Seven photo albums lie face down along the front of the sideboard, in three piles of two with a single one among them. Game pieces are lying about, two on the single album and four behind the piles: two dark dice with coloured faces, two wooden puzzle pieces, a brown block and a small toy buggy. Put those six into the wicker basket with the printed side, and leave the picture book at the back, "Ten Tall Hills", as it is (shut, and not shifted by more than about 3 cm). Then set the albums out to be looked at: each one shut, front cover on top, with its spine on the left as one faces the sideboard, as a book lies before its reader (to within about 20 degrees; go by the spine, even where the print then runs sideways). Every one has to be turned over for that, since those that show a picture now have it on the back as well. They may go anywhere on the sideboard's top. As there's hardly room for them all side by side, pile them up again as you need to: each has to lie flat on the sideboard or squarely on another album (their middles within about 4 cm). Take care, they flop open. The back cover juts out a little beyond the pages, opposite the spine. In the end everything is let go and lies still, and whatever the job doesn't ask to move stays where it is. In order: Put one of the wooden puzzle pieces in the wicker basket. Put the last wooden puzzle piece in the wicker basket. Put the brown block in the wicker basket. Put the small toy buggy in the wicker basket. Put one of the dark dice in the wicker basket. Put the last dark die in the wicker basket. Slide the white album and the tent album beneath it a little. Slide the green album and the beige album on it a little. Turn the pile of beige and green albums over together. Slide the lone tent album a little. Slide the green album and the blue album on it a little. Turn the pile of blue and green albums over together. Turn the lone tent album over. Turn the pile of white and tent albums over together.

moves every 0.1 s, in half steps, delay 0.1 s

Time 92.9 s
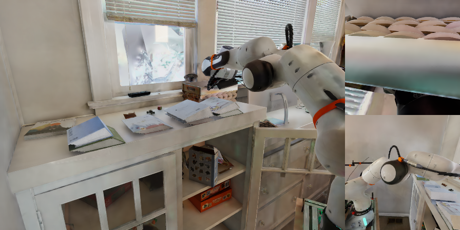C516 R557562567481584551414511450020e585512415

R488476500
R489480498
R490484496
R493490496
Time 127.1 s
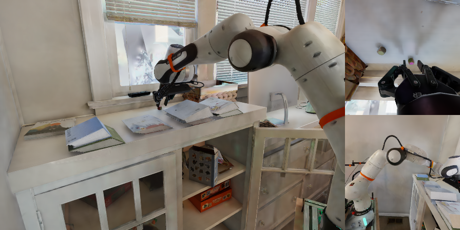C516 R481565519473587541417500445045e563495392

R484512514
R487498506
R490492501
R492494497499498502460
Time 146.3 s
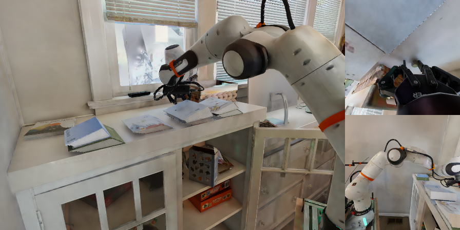C516 R510568522511591539402503522045e560497391

R483504516501500506460
R486506515500500504460
R493506512501500503467
R495504509502500501476
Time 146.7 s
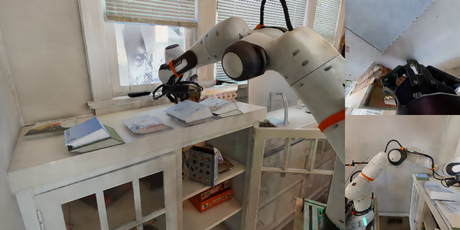C516 R508568523509591539403500522021e560498392

R498504503500500500480
R498504499500500500480
R499504497500500500480
R502504497
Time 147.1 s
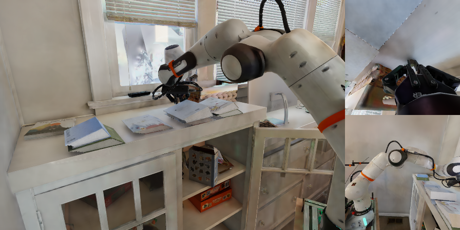C516 R508568525509591540403500522019e559499393

R502504497
R502504497
R502504497
R506470490
R511438483
R516394477500492500490
R525354471500486500490
R536348475501466498490
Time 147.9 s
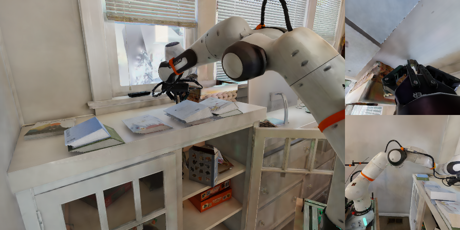C516 R507562525507591541402498521019e561497392

R543360484502450497490
R548388494505434496490
R547412501506426499490
R544424508507422500490
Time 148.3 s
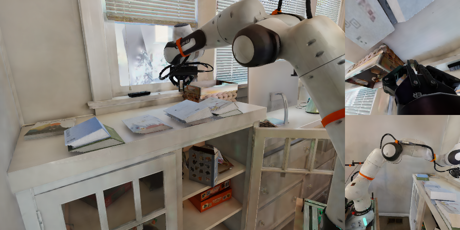C516 R511543526498589545400499498019e567490389

R545428511507420500490
R558434524511430497490
R570440539514440497490
R594456561518458494490
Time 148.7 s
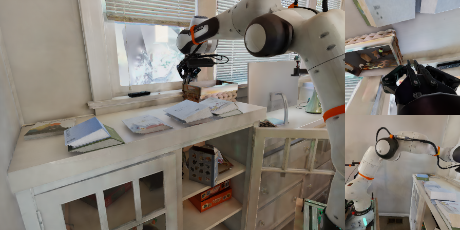C516 R519534531481588544407499463019e576486390

R611468578519470493490
R623482595519482493490
R624494607519490493490
R596520604515494495490
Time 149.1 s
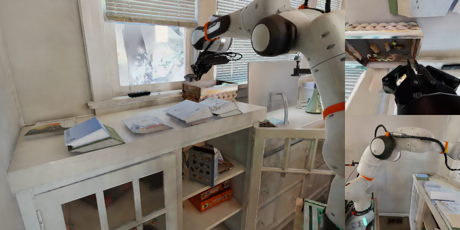C516 R537531542477585548413504451019e582487394

R563542596511494497490
R511574573504494500490
R474596557500492504490
R458602542496492502490
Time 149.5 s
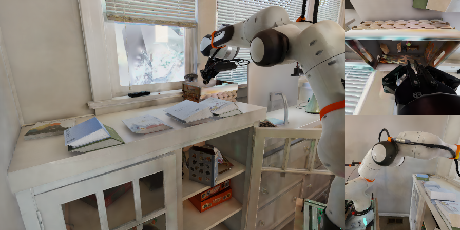C516 R548540553477583550413506451019e585494403

R457600532496492502490
R472574527497494501490
R485550521
R494518517
